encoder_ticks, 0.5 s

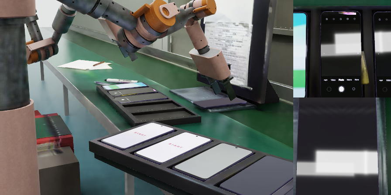R joints 153 -99 -131 -44 15 75 35, 671 -83 48, 50 0 -87, 0 -100 0, 78. L joints -106 -96 152 -122 16 119 -50, 433 156 153, 49 -2 -87, -5 -100 0, 78. Camera -8 -1112 330, 36 90 -24, 93 -37 0
3787,923,560,1546,2223,2906,2448,78,840,953,3774,662,2230,3398,1475,78

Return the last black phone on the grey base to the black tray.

3787,923,559,1547,2223,2906,2448,78,902,810,3616,577,2413,3476,1787,78
